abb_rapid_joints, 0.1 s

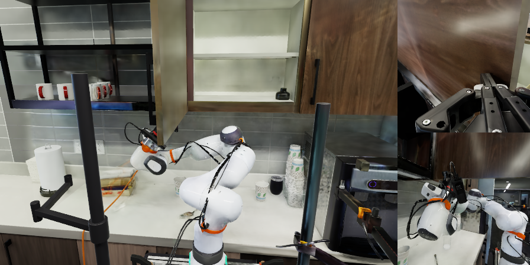R joints -34 70 84 -136 105 33 -88, 354 180 630, 17 -62 77, 8 -77 -63, 1. Camera -768 -43 827, 96 10 -26, 10 -99 0
MoveAbsJ [-33.9,70.3,83.7,-136.2,105.3,33.2,-88.2], vmax, fine, tool0;
g_MoveTo 0.5;

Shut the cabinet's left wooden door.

MoveAbsJ [-44.1,74.3,87.3,-146.0,109.9,33.3,-82.0], vmax, fine, tool0;
g_MoveTo 0.0;
